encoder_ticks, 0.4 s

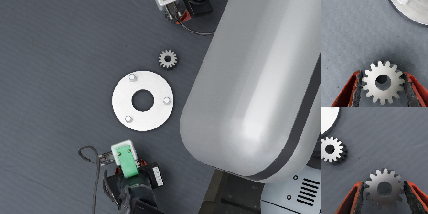R joints 5 113 -33 -56 -64 44, 293 -231 71, 33 31 -89, 69 -72 0, 42. L joints 4 136 -36 67 79 -47, 258 116 25, 29 -35 -89, -77 -64 0, 42. Camera 189 119 960, 6 -16 -99, -93 -36 0
2109,3335,1672,1410,1325,2547,42,2094,3595,1633,2805,2944,1509,42

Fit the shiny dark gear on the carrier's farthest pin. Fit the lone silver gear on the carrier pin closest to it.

2109,3335,1672,1410,1325,2547,30,2016,3602,1701,2745,2991,1463,30
